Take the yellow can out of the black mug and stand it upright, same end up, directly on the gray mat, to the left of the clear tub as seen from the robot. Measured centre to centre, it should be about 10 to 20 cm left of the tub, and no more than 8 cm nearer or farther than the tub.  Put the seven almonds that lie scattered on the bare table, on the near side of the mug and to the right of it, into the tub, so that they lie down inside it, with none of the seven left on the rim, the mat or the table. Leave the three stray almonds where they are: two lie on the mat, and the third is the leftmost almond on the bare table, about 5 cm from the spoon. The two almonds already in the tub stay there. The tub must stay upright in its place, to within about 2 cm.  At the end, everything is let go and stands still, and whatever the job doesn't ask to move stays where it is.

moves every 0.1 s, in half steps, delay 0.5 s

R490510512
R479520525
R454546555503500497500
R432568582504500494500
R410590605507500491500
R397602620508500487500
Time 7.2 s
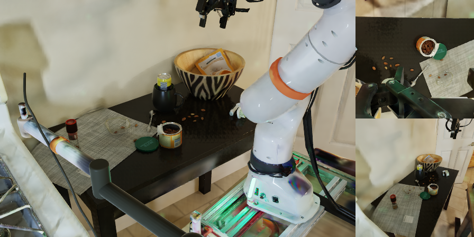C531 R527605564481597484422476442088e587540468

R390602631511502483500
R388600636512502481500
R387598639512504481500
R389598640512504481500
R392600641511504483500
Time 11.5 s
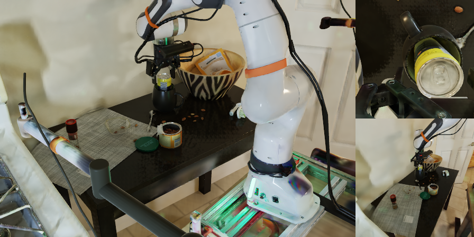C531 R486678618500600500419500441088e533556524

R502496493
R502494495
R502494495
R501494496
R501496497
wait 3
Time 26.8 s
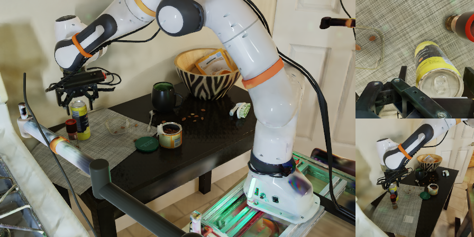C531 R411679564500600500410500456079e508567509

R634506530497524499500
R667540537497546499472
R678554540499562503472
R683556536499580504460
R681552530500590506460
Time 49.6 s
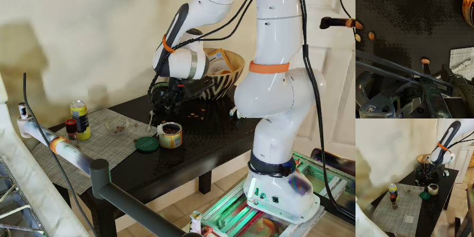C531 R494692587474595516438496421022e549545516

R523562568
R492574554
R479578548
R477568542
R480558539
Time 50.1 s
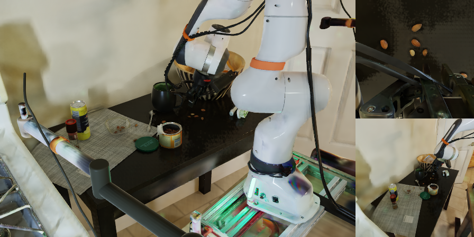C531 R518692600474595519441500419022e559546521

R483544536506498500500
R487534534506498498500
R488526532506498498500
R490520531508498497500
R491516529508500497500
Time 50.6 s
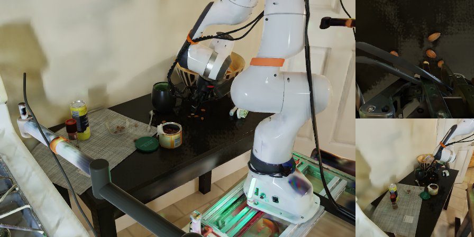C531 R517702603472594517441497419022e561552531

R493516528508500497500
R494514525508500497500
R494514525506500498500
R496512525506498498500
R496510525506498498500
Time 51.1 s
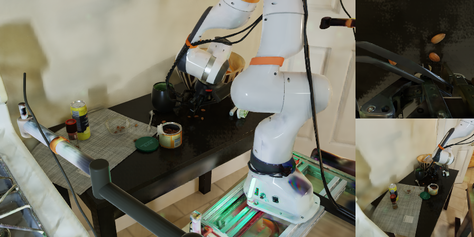C531 R515705605471594517442496419022e561556535

R496510523506498498500
R496510523506498498500
R497510520
R497510514
R496506508
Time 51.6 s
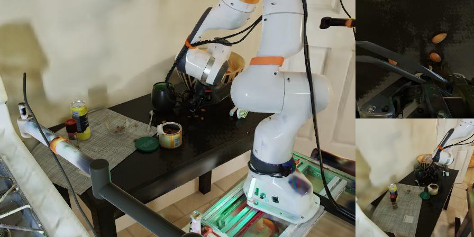C531 R515706605471594517441497419022e561557536

R497502503
hold
hold
hold
hold
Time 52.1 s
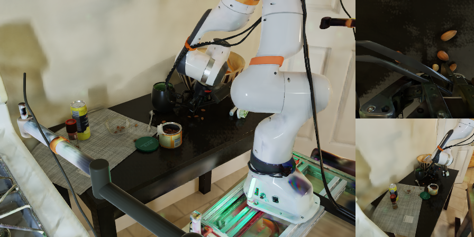C531 R515708608472594519443499418022e561558538

hold
hold
hold
hold
hold
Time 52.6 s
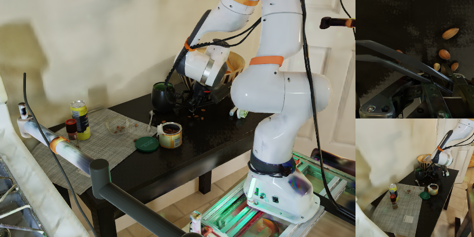C531 R514708608472594519442499418022e561558538

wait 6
R501498497500500500478
R501498497500500500478
R501498497500500500481
R501498497500500500489
R501498497500500500491
R501498497500500500491
R501498497500500500491
hold
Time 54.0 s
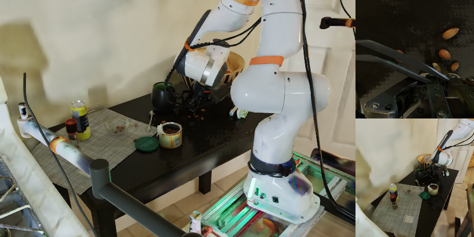C531 R515708608472594519442499419008e561558538

hold
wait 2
R505480496
R511462494
R513430483
R513402472
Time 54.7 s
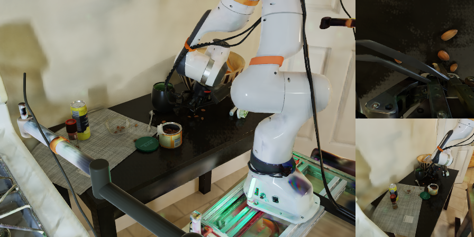C531 R515707608472594519442499418008e561557536

R491400452
R469408437
R426434412
R390458397
R362476390494496496492
R347482394494490489492
R340484411493478479492
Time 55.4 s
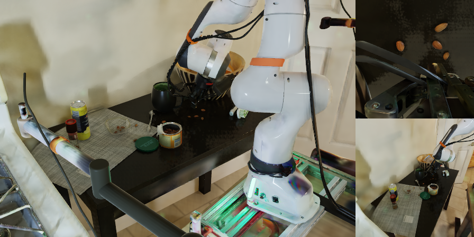C531 R515695604472594520442501418008e559550527

R336484423488468472492
R334484447483462466492
R328486473484460463492
R327492499485464465492
R324506513487468469492
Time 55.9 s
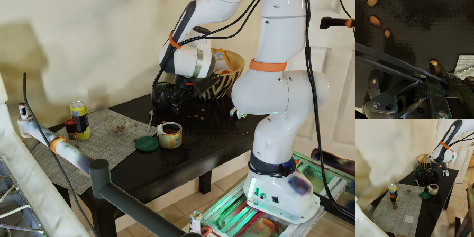C531 R491690584475596515448500415008e549545515

R337528521489478476492
R351546524492486484492
R388576526494492489492
R418598526497496492492
R449604525498498494492
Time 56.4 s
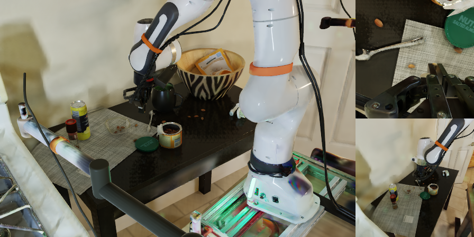C531 R460684572493600503470501404008e537548512

R470600524
R478578523
R480560520
R481538518
R480524516
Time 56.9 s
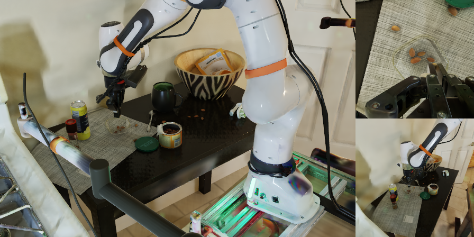C531 R442694573500600499476499403008e524559519

R481516513
R481514513
R483514512
R485516512
R487516511
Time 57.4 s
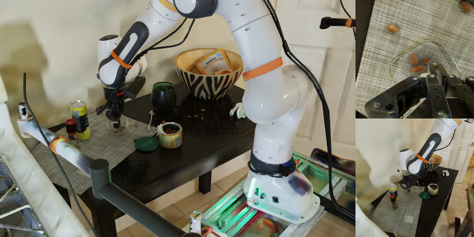C531 R442701574500600498476498403008e520564523

R490514508
R493508505
R497502503
hold
R502496499
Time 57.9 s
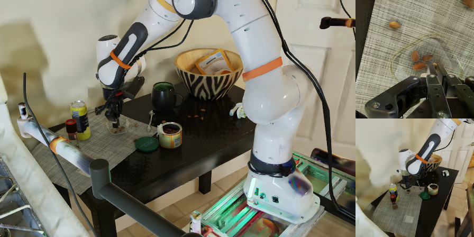C531 R440703575500600499477499403008e518566523

R504496499
R503496497
R503496497
R503496497
R503496497
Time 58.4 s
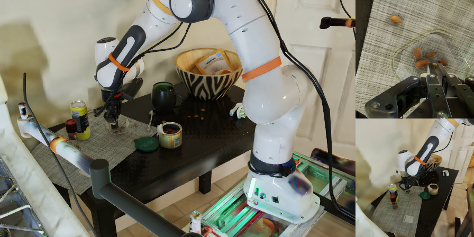C531 R439704576500600499477499403008e517567524

R503496497
R503496497
R503496497
R503496497
R503496497
R503496497
R503498497
R505498496
R505500496
R503500497
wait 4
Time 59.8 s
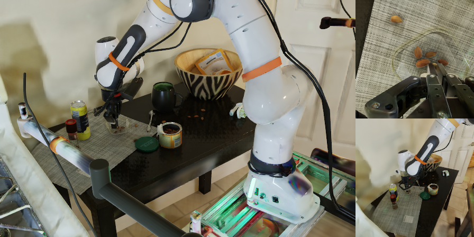C531 R439703575500600499477499403008e517567524

R500500500500500500514
R500500500500500500511
R500500500500500500511
hold
hold
hold
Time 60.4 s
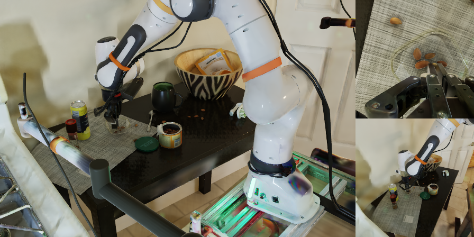C531 R440703575500600499477499403008e518567523

hold
hold
hold
hold
hold
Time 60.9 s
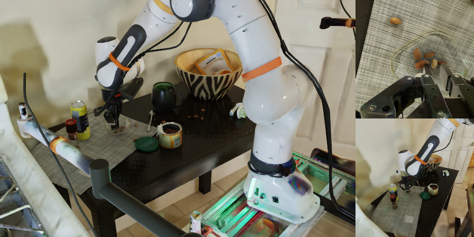C531 R440703575500600499477499403019e518567523

R500482500
R503464501
R523438500
R546418498
R596430499
R636448500
R670472500496498499506
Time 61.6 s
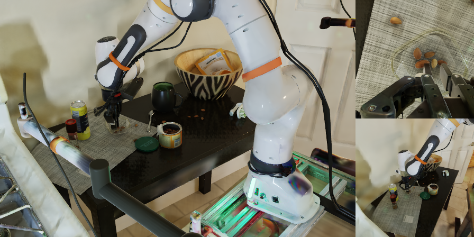C531 R439702576500600500477500403019e519565523

R686486503496498501506
R688494513498496505509
R684494521498496505500
R676492539500494506500
R667490555500494506500
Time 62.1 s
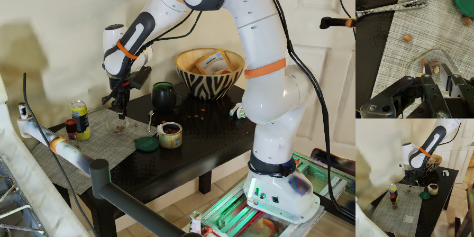C531 R454691577502600500475501403021e528556519

R656490573500492506500
R648492587500494506500
R628502590501494508500
R612514587501494508500
R578542568500494506500
